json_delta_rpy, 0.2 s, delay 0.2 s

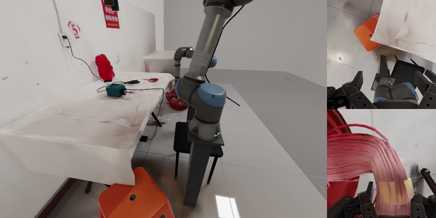R 216 -835 285, 16 30 -94, 7 95 31, 50. L 334 512 1215, 0 0 -100, 31 -95 0, 86. Camera 121 932 1159, 14 -84 -52, -99 -16 0

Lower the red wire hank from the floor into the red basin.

{"right": {"position": {"x": -2.7, "y": -10.3, "z": -5.3}, "rotation": {"roll": -1.1, "pitch": 0.8, "yaw": -0.3}, "grip": 0.12}}
